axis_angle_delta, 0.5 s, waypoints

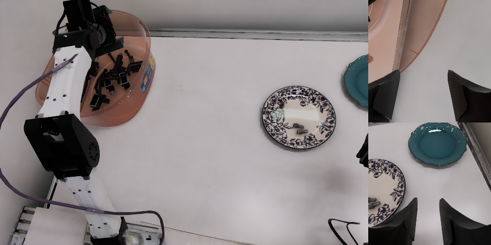R 281 -327 163, 91 -28 -29, -30 -95 -1, 30. L 605 371 244, 73 22 -64, 59 26 76, 69. Camera 2 3 876, 40 18 -90, 7 -98 -16

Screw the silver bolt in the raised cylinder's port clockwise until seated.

right position: 0.0 0.0 0.0; gripper: 3.0
left position: -4.5 1.4 1.3; rotation: 0.75 0.26 -0.61 21.4; gripper: 8.0
